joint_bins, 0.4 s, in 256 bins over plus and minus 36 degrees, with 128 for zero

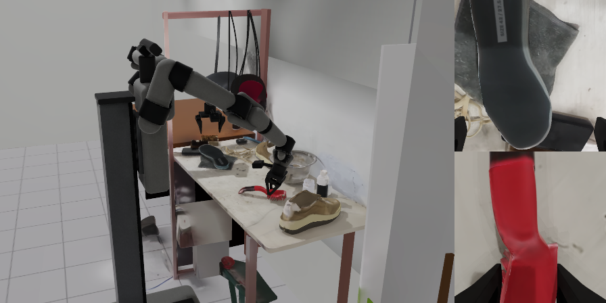R joints -64 13 -96 -41 4 -31 -52, 453 -92 30, -20 20 -96, 70 72 0, 36. L joints -44 93 -54 -120 -6 10 -64, 352 363 172, -1 0 -100, -99 12 1, 88. Camera -363 -1632 837, 35 87 -34, 93 -37 0

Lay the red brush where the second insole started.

104 149 114 91 145 136 127 0 128 128 128 128 128 128 128 255
